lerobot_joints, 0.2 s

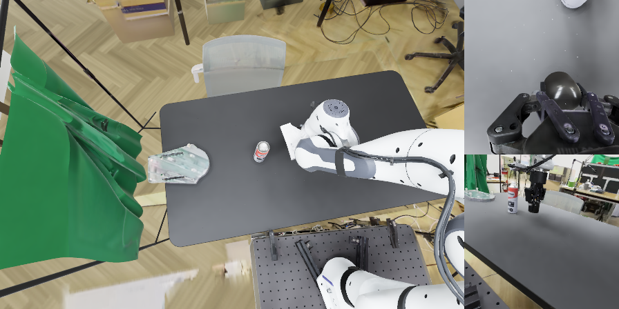R joints -4 21 12 -133 -7 152 96, 509 78 75, -3 2 -100, 99 11 -3, 51. Camera 249 389 928, 30 -3 -95, -9 -100 0
{"j1.pos": -4.5, "j2.pos": 20.7, "j3.pos": 12.1, "j4.pos": -133.0, "j5.pos": -7.0, "j6.pos": 152.0, "j7.pos": 96.1, "grip.pos": 59}

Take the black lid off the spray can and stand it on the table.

{"j1.pos": -2.6, "j2.pos": 24.5, "j3.pos": 9.5, "j4.pos": -133.1, "j5.pos": -10.6, "j6.pos": 157.0, "j7.pos": 98.4, "grip.pos": 12}
